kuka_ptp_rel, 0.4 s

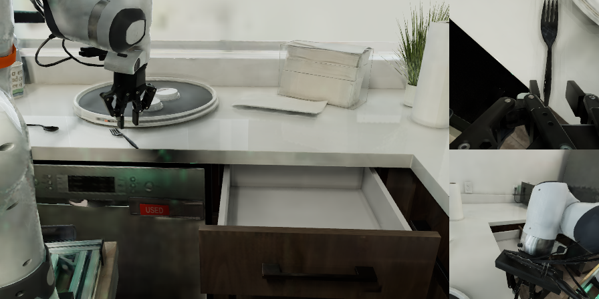R joints 26 6 49 -138 11 151 122, 525 -119 301, 21 14 -97, 53 -85 -1, 33. Camera -494 -238 667, 91 -11 -40, -12 -99 0

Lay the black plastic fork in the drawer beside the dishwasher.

PTP_REL {A1 2.86, A2 4.40, A3 -2.08, A4 1.83, A5 -6.28, A6 1.85, A7 5.38}
